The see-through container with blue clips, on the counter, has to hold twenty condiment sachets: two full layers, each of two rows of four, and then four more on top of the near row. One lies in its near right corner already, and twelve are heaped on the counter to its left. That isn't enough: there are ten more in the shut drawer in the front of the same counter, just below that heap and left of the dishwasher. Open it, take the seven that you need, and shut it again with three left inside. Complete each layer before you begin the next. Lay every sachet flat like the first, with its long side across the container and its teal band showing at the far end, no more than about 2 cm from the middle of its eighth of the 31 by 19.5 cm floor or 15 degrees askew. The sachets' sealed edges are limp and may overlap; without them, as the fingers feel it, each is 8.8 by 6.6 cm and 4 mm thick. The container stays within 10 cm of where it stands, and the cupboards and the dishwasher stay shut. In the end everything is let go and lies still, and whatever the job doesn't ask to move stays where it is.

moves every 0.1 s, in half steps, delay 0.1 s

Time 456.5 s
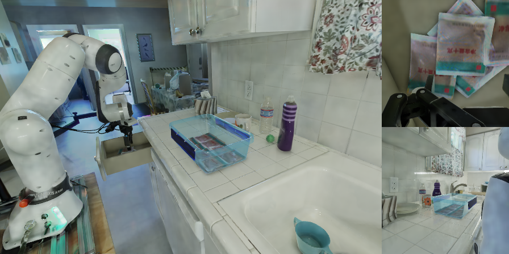C523 R392640516500600499484501599088e408496432

hold
R501516502501504497500
R506530501498508494500
R504530502498508494500
R499536506499508496500
R498538511502506496500
R500540514502504496500
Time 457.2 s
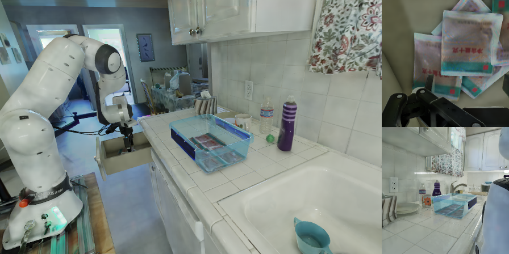C523 R393643514502600497487503599088e407497433

R500540517
R499540520503504498500
R500538522503504498500
R500538522505504497500
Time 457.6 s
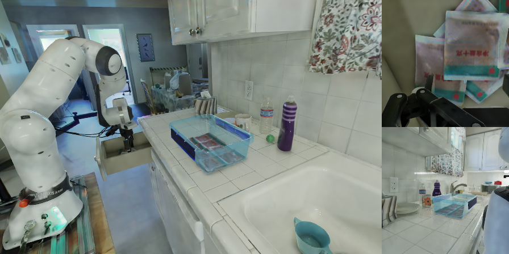C523 R393646514503600496488504599088e407498435

R502538523505502497500
R500532522505502497500
R499526523
R498520521
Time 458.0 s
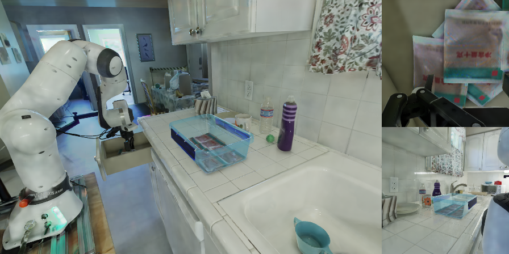C523 R393649514503600496489505599088e407500436

R499518520
R499518520
R499518520
R499516516
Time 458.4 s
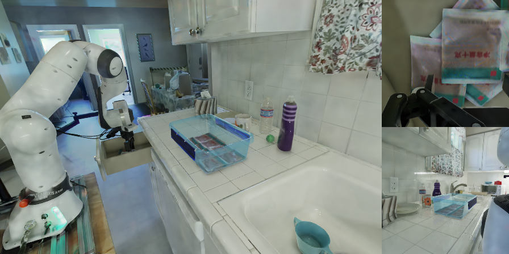C523 R393650515504600497489504599088e407501437

R498512511
R500506507
hold
hold
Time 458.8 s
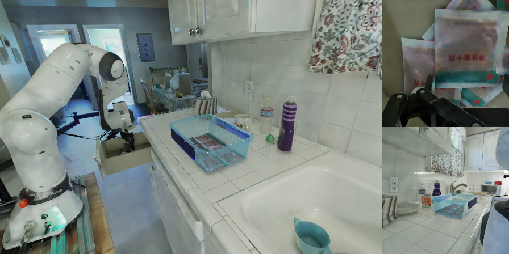C523 R393652516504600498490503599088e407503438

hold
R501496497
R499498496
R499498496
R499498496
R499498496
R499498496
R499498496
R499498496499500498500
R500498493496500498500
R500498493
R501498494
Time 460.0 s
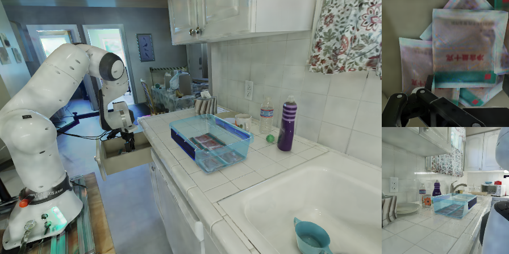C523 R393652517504600498489502599088e407503438

R503498493498500497468
R504498495498500497468
R502498496498500497470
R503496498499500498480
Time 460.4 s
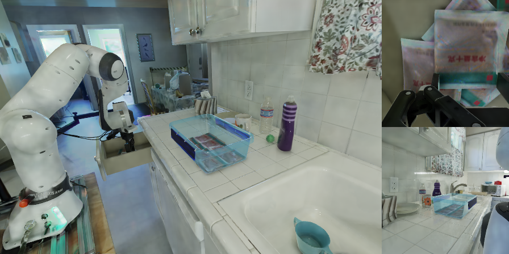C523 R393652516505600497489504599071e407503439

R503496501499500498489
R503498501500500500491
R500498500500500500491
R500500500500500500491
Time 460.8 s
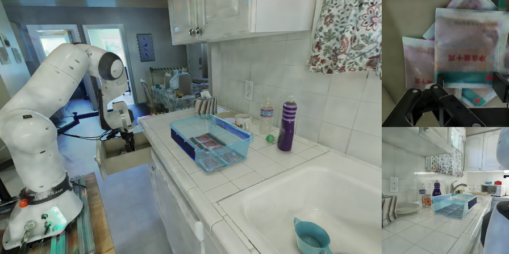C523 R393652516506600496489504599065e407503438

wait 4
R499490498
R498480497
R494450492
R493424486
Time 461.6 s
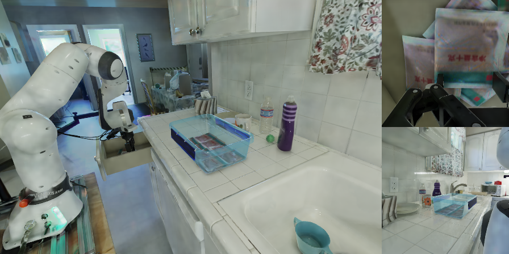C523 R394651516506600497489504599065e406502438

R489398481
R489384474
R492402474
R495424475
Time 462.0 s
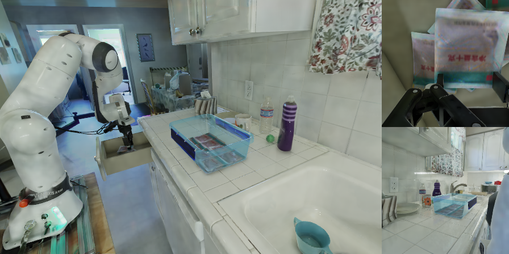C523 R393638516508600497490503599065e404494433

R494456477497498507490
R493480483497498507490
R492494488498498508490
R491498494498498508490
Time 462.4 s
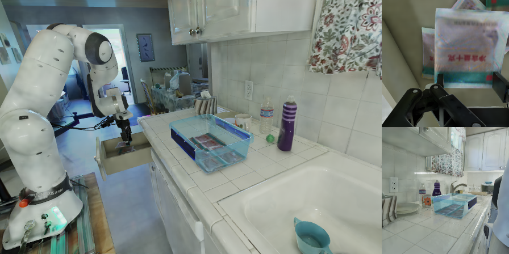C523 R393631513509600497491504599065e403488428

R492498498498498508490
R491496501500498507490
R494496502500498507490
R496498501
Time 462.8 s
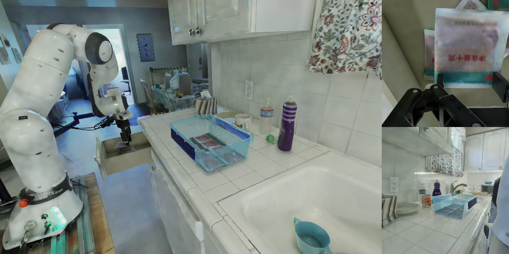C523 R392631513507600496490504599065e403488428

hold
hold
R497502502
R497502502
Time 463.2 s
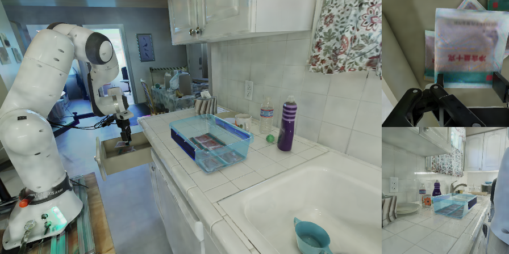C523 R392630512506600496489504599065e404488427

R497502502
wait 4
R503486501
R504470499
R512428492500496500490
R521390485500492500490
R532356476499490496490
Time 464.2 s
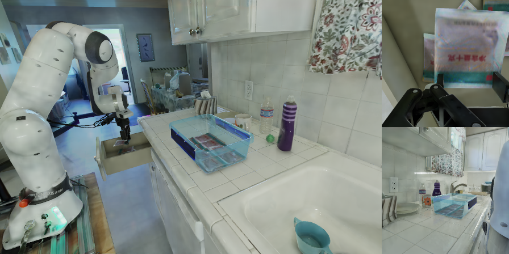C523 R391626513503600497489503599065e404486425

R538340467498488494490
R556342459497488492490
R573352454497488492490
R590386457497490492490
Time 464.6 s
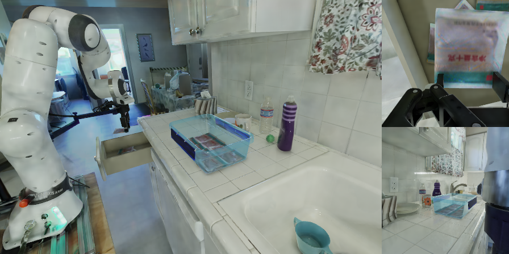C523 R396605512501600498484502599065e400476414

R598416462498492494490
R595440466497492495490
R567464473498494497490
R566466479498494497490
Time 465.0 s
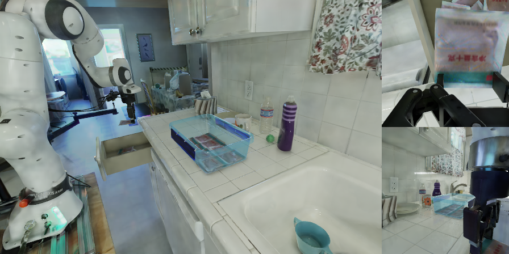C523 R409593508503600498480502598065e394470405

R569462484496494498490
R585456485496494498490
R569458491
R575456492499494498490
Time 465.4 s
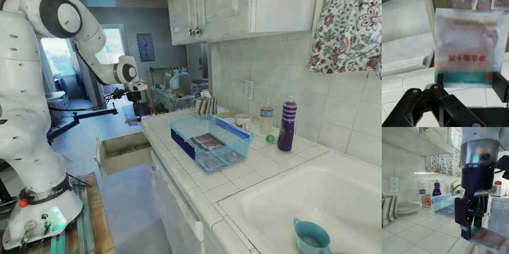C523 R419589506503600498477503597065e395470403

R579456491499494498490
R590452489499494498490
R574460490
R575460489497496499490
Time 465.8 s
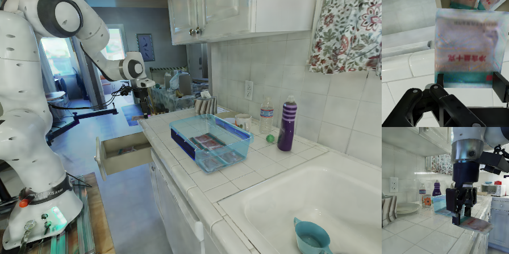C523 R430585505503600499474502597065e396470401

R577460485497494499490
R589456485497494499490
R571464487
R572466482498496501490
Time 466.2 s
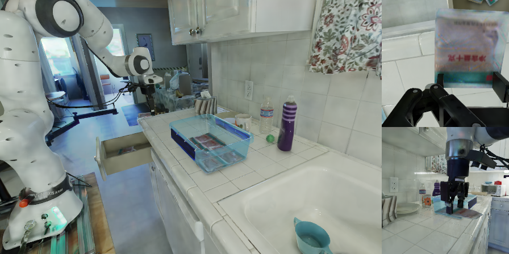C523 R441581503503600498471503596065e398470400

R576470476497494502490
R586468470497494502490
R572474477
R570476471499496503490
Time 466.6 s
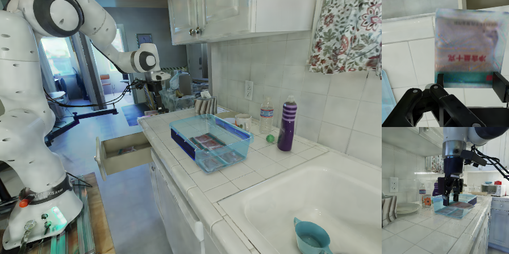C523 R451577499503600498469503595065e399470399

R571478465499494503490
R579478455498494501490
R564480463
R562482457498496501490
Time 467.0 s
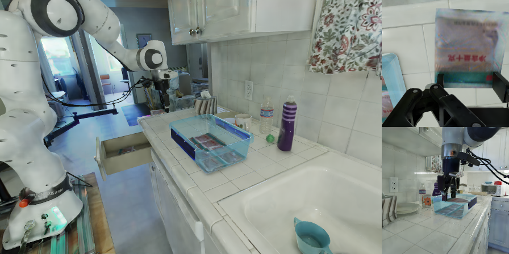C523 R461575494503600499466502594065e401470397

R562482450497494502490
R570482437497494502490
R557482449
R558482443498496501490
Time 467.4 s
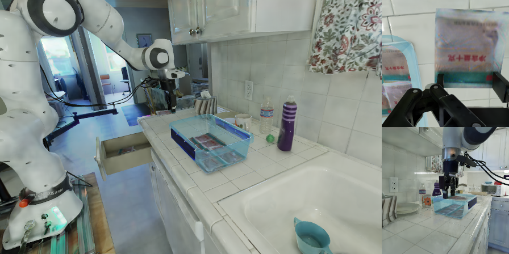C523 R470575487502600499464502593065e403470395

R557482439
R562482428497494499490
R551482440
R550482436
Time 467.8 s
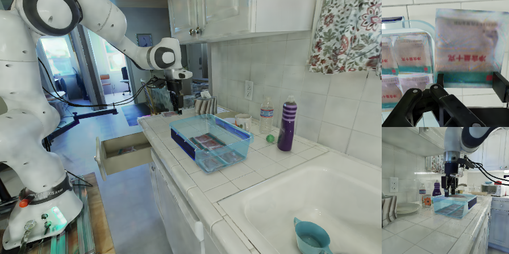C523 R478575479501600499461501592065e404470393

R551482433497494499490
R559482423497494499490
R546484437
R549484434497496499490
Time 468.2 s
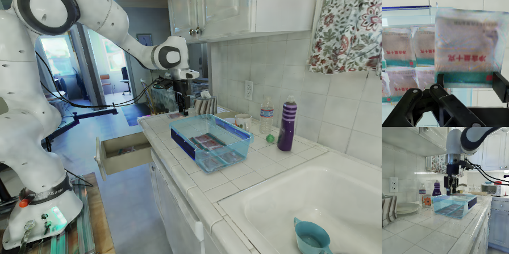C523 R486574471501600499459501591065e404470391

R551484433497494499490
R560484425497494499490
R548482440
R550490439497496499490
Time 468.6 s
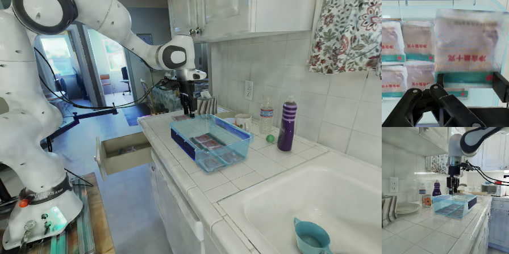C523 R493574461501600499456501590065e405470389

R552498438498494501490
R559504430498494501490
R548504447
R541530462
